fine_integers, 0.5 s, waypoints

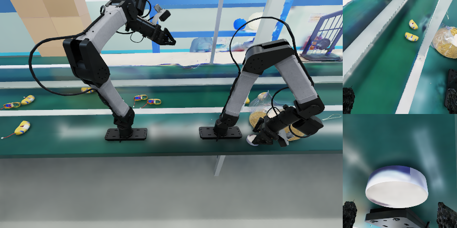R -46 -378 34, 20 40 -90, -91 42 -1, 78. L 227 9 380, 26 -82 -51, -93 -36 10, 90. Camera -525 2 587, 76 1 -65, -1 -100 -2
-4596,-37847,3385,-14713,22976,3325,7764,22719,909,38047,19230,-12406,10071,8952

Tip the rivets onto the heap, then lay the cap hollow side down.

-2964,-42065,15294,-20248,24428,-1822,7841,22717,907,38034,19225,-12407,10067,8946
